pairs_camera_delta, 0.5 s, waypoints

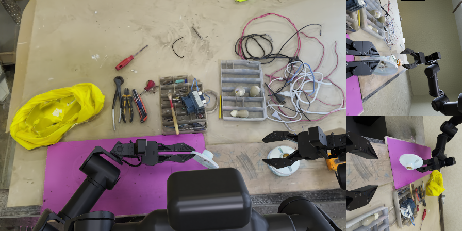R 318 122 1063, -79 18 59, 11 -90 41, 67. L 63 130 1072, 98 0 18, 4 98 -21, 9. Camera 1188, -1 -39 -92

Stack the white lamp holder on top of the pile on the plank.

R: position x=-75 y=-10 z=-7 rotation rx=+1.4 ry=-14.3 rz=-1.0 grip=+1 | L: position x=-2 y=+0 z=+3 rotation rx=+57.5 ry=-0.2 rz=+10.7 grip=-9
